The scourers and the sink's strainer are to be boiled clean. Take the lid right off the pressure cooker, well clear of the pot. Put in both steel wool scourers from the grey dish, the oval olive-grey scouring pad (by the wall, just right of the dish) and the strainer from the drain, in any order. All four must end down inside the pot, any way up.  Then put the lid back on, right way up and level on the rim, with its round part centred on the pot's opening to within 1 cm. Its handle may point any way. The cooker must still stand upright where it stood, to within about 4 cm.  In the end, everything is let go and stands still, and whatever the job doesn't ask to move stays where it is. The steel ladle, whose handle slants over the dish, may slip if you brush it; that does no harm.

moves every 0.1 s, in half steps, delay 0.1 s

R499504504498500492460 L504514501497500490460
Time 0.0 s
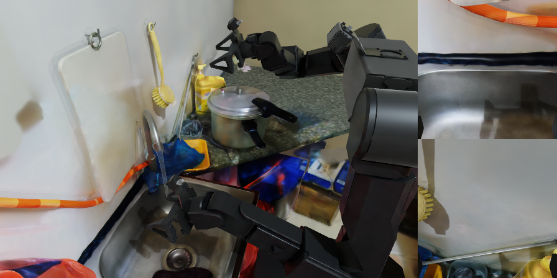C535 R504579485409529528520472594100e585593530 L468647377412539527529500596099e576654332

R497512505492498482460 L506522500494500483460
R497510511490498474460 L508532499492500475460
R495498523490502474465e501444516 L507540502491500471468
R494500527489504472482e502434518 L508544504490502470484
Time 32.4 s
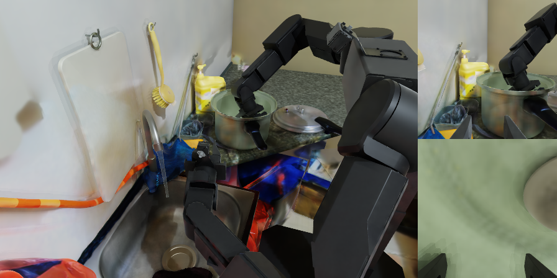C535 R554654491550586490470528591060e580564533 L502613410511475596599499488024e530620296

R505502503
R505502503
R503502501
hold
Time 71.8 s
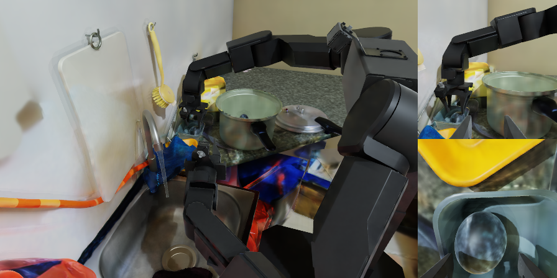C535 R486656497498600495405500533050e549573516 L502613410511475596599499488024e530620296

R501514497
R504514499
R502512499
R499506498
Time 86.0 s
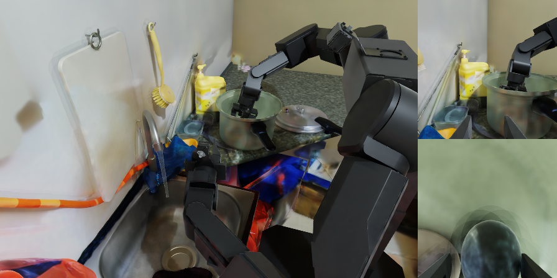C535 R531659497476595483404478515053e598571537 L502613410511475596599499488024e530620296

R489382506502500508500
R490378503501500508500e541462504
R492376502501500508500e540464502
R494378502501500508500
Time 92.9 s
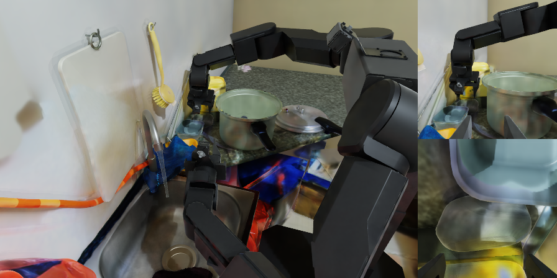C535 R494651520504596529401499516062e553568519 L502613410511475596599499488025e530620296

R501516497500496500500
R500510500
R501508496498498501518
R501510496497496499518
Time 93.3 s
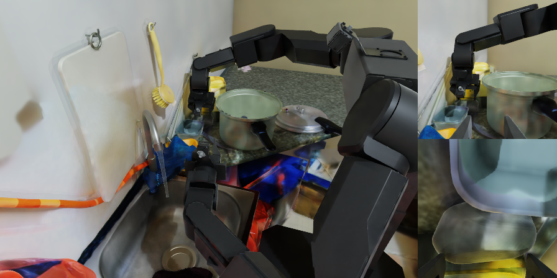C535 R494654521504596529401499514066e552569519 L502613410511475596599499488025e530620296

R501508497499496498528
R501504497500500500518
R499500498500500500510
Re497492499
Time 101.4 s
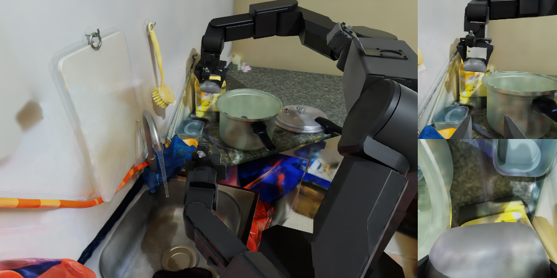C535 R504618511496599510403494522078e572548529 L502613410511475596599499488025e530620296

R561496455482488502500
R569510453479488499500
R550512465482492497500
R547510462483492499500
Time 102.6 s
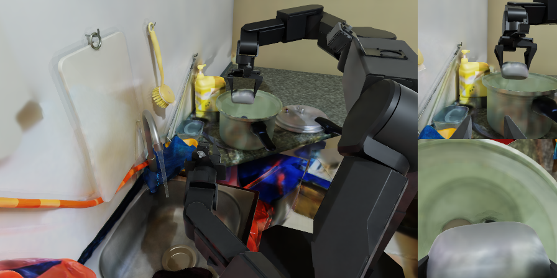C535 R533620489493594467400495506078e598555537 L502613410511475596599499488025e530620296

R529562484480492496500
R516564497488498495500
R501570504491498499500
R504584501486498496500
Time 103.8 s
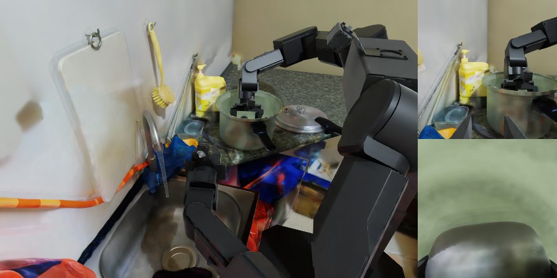C535 R537656488495587451400494500078e597574537 L502613410511475596599499488025e530620296

R501530497499500496522
R503524495499500496522
R504520494501500496514
R506520494
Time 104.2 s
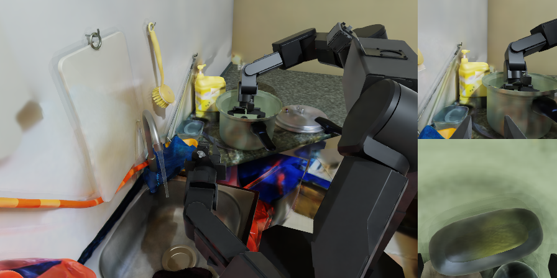C535 R537657488494587451400494501098e596576536 L502613410511475596599499488025e530620296

R506518492
R506518492
R502514493
R501480497
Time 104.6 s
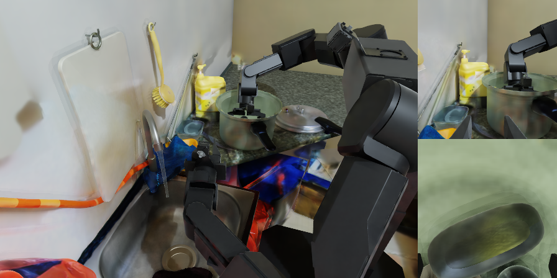C535 R537658488495587451400495500098e595576536 L502613410511475596599499488025e530620296

R500448500
R496408499
R490378503500498506500
R497368509502498508500
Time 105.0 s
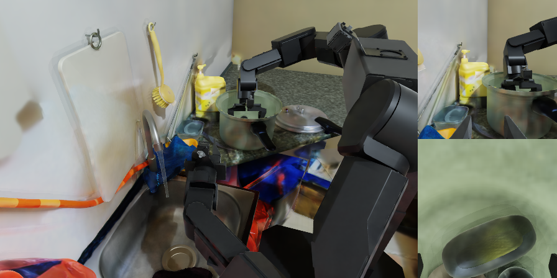C535 R538649486498587450400498500098e596573537 L502613410511475596599499488025e530620296

R498370507502500506500
R501370504
R502374506
R502424508506500504500
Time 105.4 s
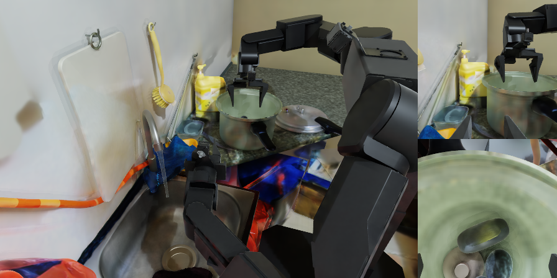C535 R536623486497586449400497500098e599562537 L502613410511475596599499488025e530620296

R504474507
R515504501
R513502502
R511500503
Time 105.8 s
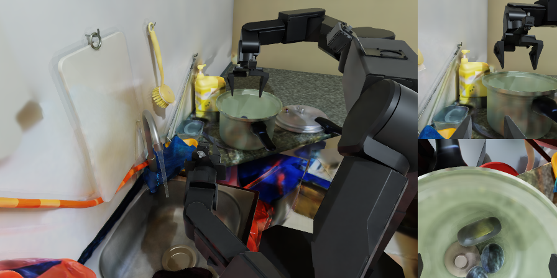C535 R535616486495587451400495500098e600557537 L502613410511475596599499488025e530620296

R511500503
R509500501
hold
hold
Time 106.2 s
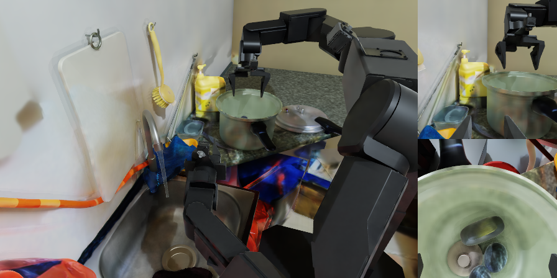C535 R537617486496587451400495500098e601556537 L502613410511475596599499488025e530620296

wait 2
R478500497507498502495
R456500493514496504495
R432498484521494506492
R411494478526492508492
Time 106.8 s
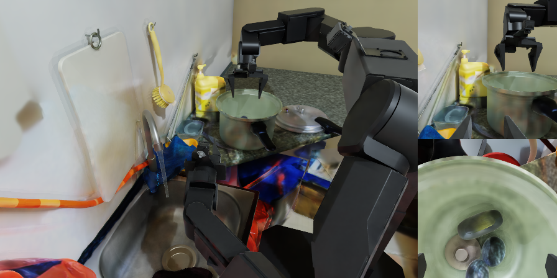C535 R534618487495591458400495499092e597556537 L502613410511475596599499488025e530620296

R429492481520494504492
R429494483520496504492
R422496487525496507492
R423494483523494507492
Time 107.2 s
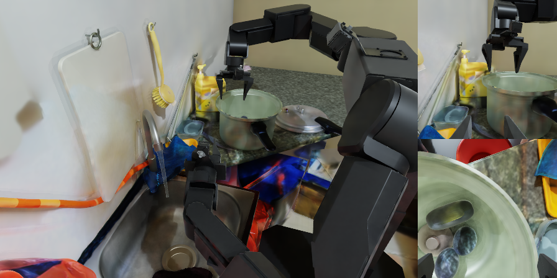C535 R519619484494597475401492494076e581553532 L502613410511475596599499488025e530620296

R426502478521492506492
R423514483523494505492
R431516482518496503492
R440528475513494502492
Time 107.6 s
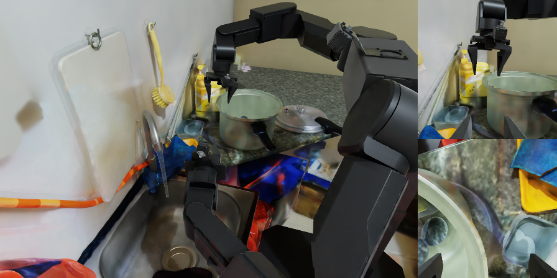C535 R507621480492599488401490488064e567551527 L502613410511475596599499488025e530620296

R441542481515494501492
R450546474510494499492
R457556472508492498492
R457562478508494498492
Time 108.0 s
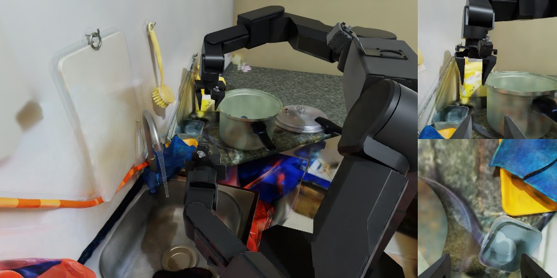C535 R499627478491600497402490483052e557554521 L502613410511475596599499488025e530620296

R464556478505496496492
R465552478501496497492
R466546486502496499492
R471548488502498499492
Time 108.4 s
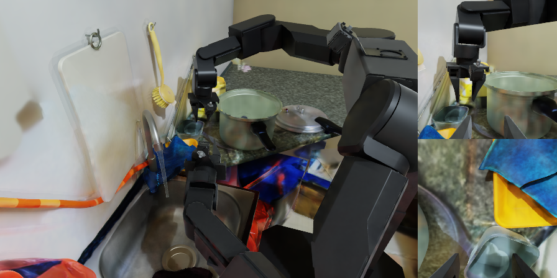C535 R494638476492600501403493478039e550560516 L502613410511475596599499488025e530620296

R481532485500498500494
R483524487
R480522492500500500500e482508483
R484524488e479508481
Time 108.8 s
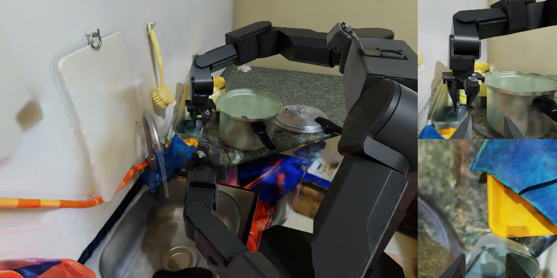C535 R492644476493600502403493477031e547565514 L502613410511475596599499488025e530620296

R487522492504498499500
R488520495
R491524492
R493526490
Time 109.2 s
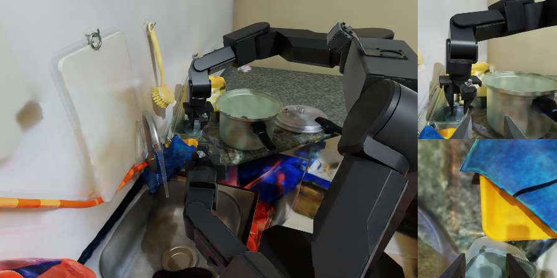C535 R490646476492600503403493477031e546565513 L502613410511475596599499488025e530620296

R491522490499498498500
R491516490
R493510490
R492506488
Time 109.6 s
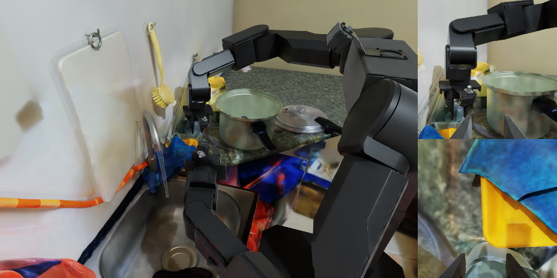C535 R490649477493600504403495476031e545567512 L502613410511475596599499488025e530620296

R492506488
R493506490
R495504491
R497502497
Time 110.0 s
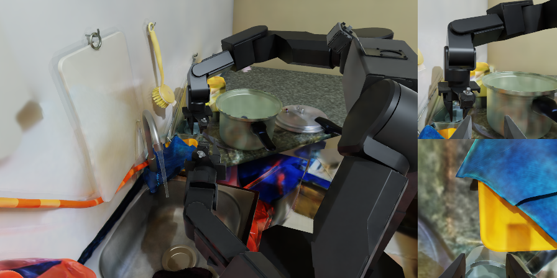C535 R489650476494600504403495476031e544568511 L502613410511475596599499488025e530620296

R497500497
R497498497
R499498498
hold
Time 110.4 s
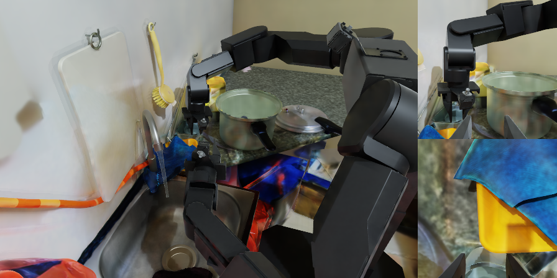C535 R489650475494600503403495476031e544568511 L502613410511475596599499488025e530620296

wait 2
R500516500500498500500
R499530503
R503546501501498497500
R501550502503496497500
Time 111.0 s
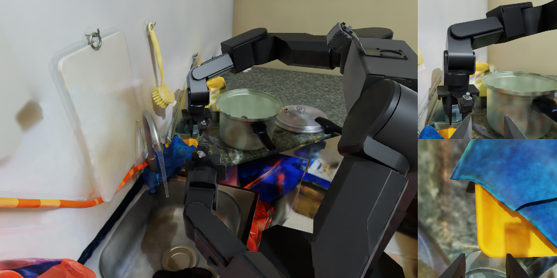C535 R489654476493600504403494475031e544570510 L502613410511475596599499488025e530620296

R498542501
R498536501
R499524503
R501516502
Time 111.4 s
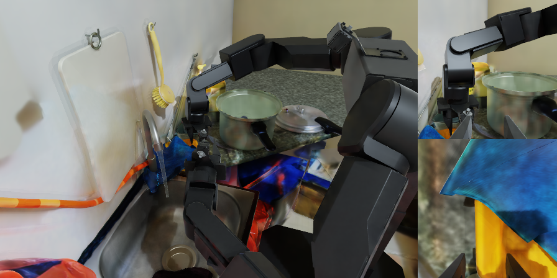C535 R489661476494600505404496473031e542575509 L502613410511475596599499488025e530620296

R501508502500500500495
R501504502500500500495
R501504504502500499490
R501504504502500499490
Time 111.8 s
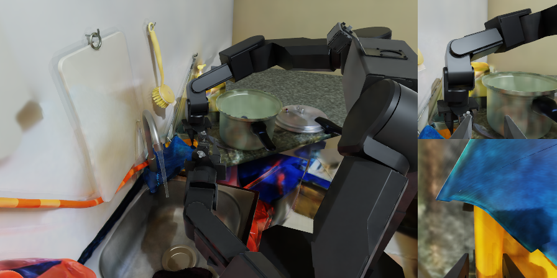C535 R489663476494600504404496473024e542576508 L502613410511475596599499488025e530620296

R501504502502500499490
R500502500500500500492
R500500500500500500493
R498500501501500502495
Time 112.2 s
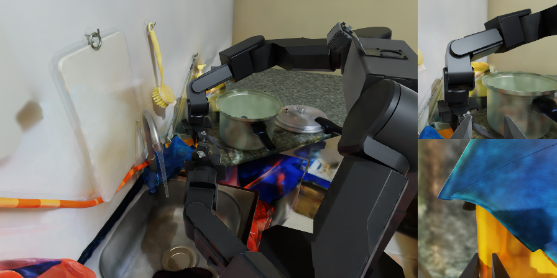C535 R489663476495600504404496473010e542576508 L502613410511475596599499488025e530620296

R498500501500500500495
R499500498500500500495e497492497
R498498501501500502505
hold
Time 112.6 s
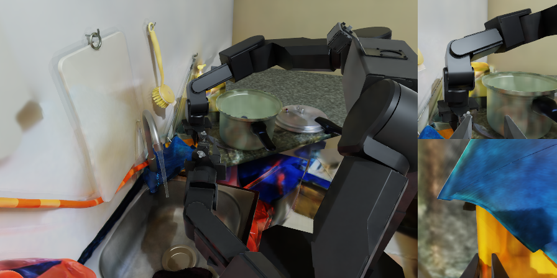C535 R489663476495600504404496473009e542576508 L502613410511475596599499488025e530620296

hold
hold
R506498498500504500500
R513498496500508500500
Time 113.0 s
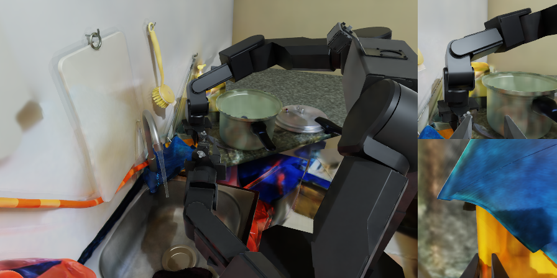C535 R489663476494600504404496473009e542575508 L502613410511475596599499488025e530620296

R522498497500510500500
R527498500500510500500
R530500503497506499500
R531502505497506497500
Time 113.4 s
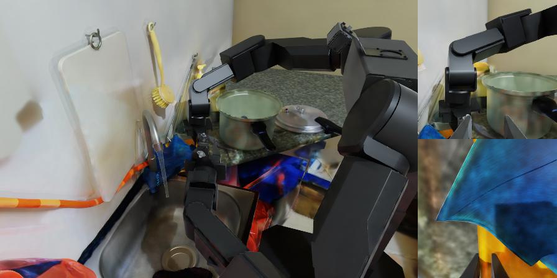C535 R490662474493600506402494479009e543576509 L502613410511475596599499488025e530620296

R532502502499508496500
R532504502499506496500
R530504503
R531504505499504496500
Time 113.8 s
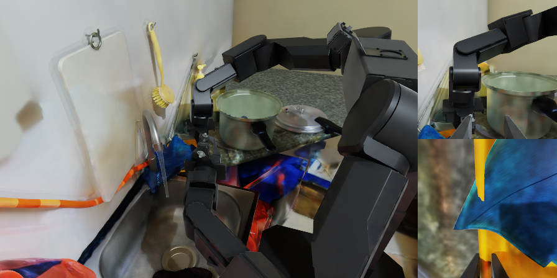C535 R492662473492600506402493484009e545576511 L502613410511475596599499488025e530620296

R531504505499506496500
R527506506
R523506507
R521506506
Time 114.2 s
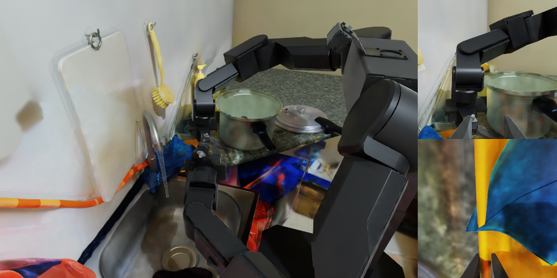C535 R494662473492600506401493486008e546576512 L502613410511475596599499488025e530620296

R519506507
R519506507
R519506507
R517506507
R512506505
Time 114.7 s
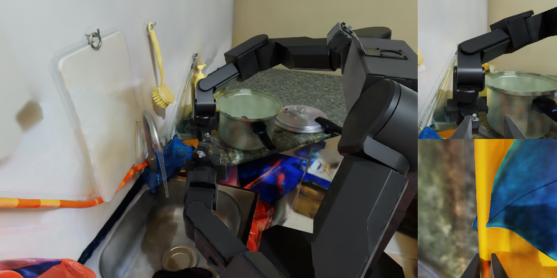C535 R495662473493600506401494487008e546576512 L502613410511475596599499488025e530620296

R507504502
R506504500
R504502501
R504502501
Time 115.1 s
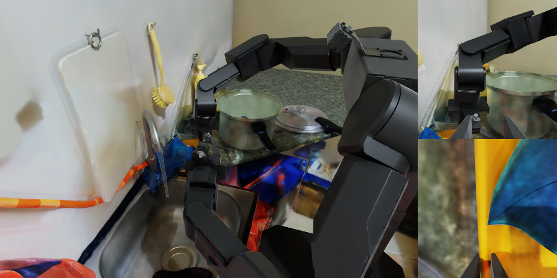C535 R496662474494600505401494487008e547576513 L502613410511475596599499488025e530620296

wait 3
R502502499
R504502499
R506500500
R508500498
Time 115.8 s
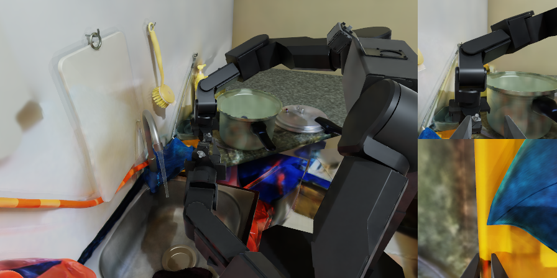C535 R496662474494600506401495487008e547576513 L502613410511475596599499488025e530620296

R504500499
hold
R497498499498500501520
R497498499498500501520
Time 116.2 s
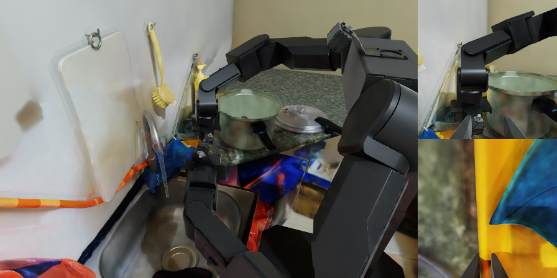C535 R498663474495600505401495486014e547577514 L502613410511475596599499488025e530620296

R496496499501500502514
R489490499
R489490499
R489490499
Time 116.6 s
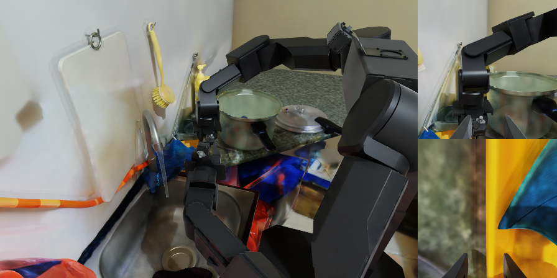C535 R499664474496600505401496486027e548577514 L502613410511475596599499488025e530620296

R489490499
R487486494
R486480490
R478462484499502498500
R468448485499504498500
R457428484500506500500
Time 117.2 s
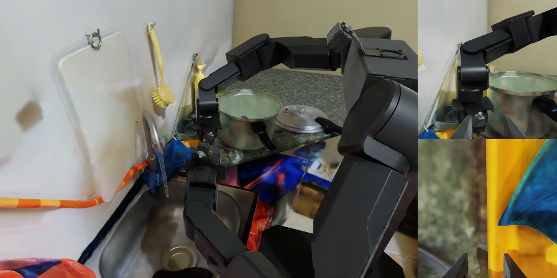C535 R497659472498600504401498488027e547574513 L502613410511475596599499488025e530620296

R462420491500508500500
R471404501499512504500
R482392504496516508500
R504390511493520511500
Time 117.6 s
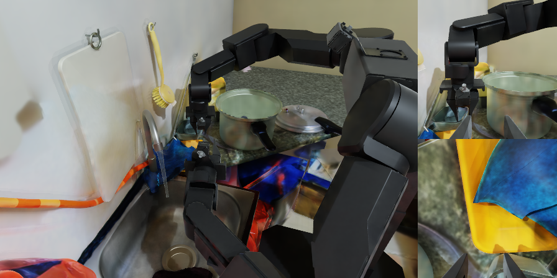C535 R493644470499600501400499496027e546565513 L502613410511475596599499488025e530620296

R524394524490526509500
R548414533490530509500
R558426530491532511500
R569446526490528509500
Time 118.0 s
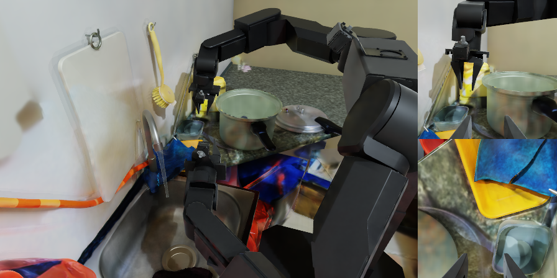C535 R498626474492600496402493518027e557555521 L502613410511475596599499488025e530620296

R567458527491524511500
R554468518492518509500
R554466518492520509500
R555464520493524511500
